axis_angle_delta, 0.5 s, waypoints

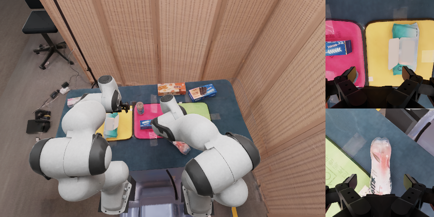R 296 -119 142, -21 -23 -95, -73 69 -1, 85. L 419 258 195, 0 0 -100, -9 100 0, 85. Camera -122 -37 1183, 50 1 -86, 3 -100 0

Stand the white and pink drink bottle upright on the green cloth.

right position: -1.9 -1.8 -8.9; rotation: 0.45 0.80 -0.39 0.2
left position: 0.1 0.0 0.0
